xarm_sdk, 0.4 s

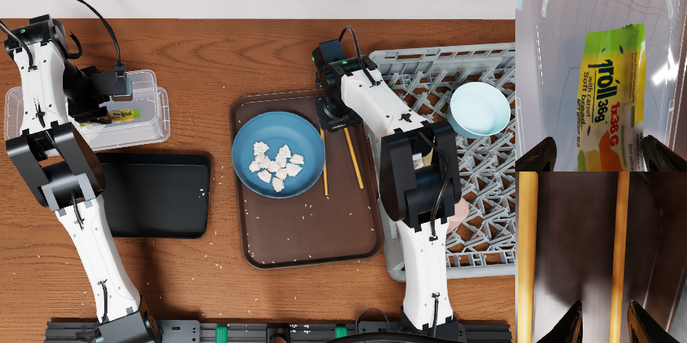R 464 -150 22, 12 -18 -98, 19 -96 20, 26. L 474 379 63, 2 -20 -98, -99 -17 2, 53. Camera 26 39 914, 34 0 -94, 0 -100 0
right.set_servo_cartesian([464.2, -149.9, 21.8, 168.4, -4.8, 12.2])
right.set_gripper_position(244)
left.set_servo_cartesian([474.1, 378.7, 62.8, 179.0, -11.7, -80.0])
left.set_gripper_position(490)

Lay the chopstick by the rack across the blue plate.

right.set_servo_cartesian([465.4, -153.0, 25.7, 167.8, -4.9, 11.3])
right.set_gripper_position(0)
left.set_servo_cartesian([468.5, 377.4, 96.0, 181.3, -12.0, -80.4])
left.set_gripper_position(485)
